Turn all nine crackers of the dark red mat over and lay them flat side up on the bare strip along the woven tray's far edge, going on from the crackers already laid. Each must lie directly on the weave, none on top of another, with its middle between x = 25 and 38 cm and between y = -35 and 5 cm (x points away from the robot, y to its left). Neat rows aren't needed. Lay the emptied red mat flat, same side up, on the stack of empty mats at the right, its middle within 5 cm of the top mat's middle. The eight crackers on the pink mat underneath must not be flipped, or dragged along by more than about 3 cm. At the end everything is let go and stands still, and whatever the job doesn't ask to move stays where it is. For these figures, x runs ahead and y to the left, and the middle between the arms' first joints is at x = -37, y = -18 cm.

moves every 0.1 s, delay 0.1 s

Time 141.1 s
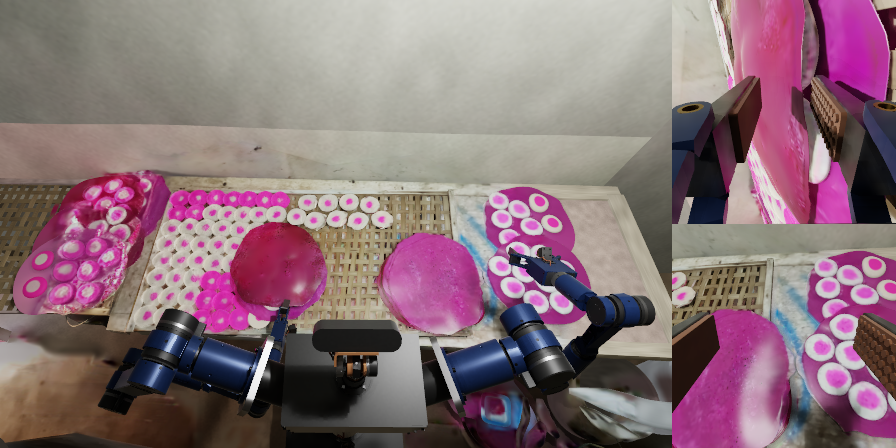C559 R635754385497565576600507498075 L455832370508544589489590457031

L500500505
L500500502500500500469
L500500501500500500469
L500500500500500500481
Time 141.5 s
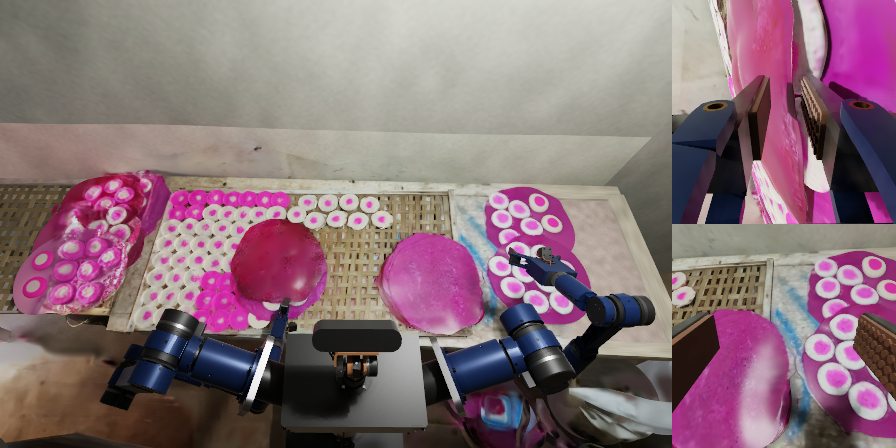C559 R635754385497565576600507498075 L455833372508544589489590457010

hold
hold
hold
hold
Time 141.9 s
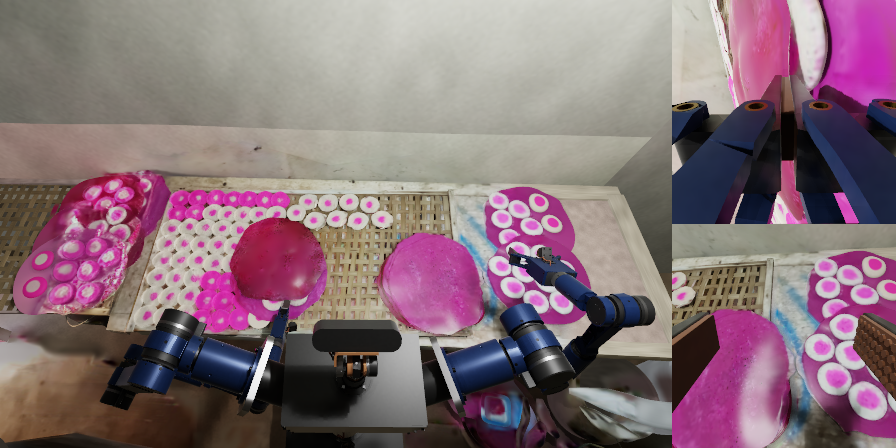C559 R635754385497565576600507498075 L455833372508544589489590457000

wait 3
L498500500500500500532
L496500500500499500532
L496501500500499500526
L496502500500499500507
L497501500
